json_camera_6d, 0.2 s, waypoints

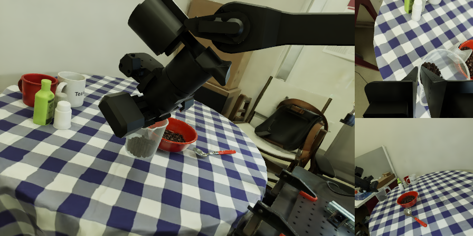R -83 11 407, -62 49 62, 57 -26 78, 4. Camera 338, 29 -88 -38
{"arm": {"position": [-0.083, 0.011, 0.407], "rotation": [-0.540, -0.834, 0.114, 0.569, -0.262, 0.780], "gripper": 0.004}}

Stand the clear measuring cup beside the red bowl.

{"arm": {"position": [-0.087, 0.024, 0.413], "rotation": [-0.542, -0.833, 0.112, 0.562, -0.260, 0.785], "gripper": 0.000}}
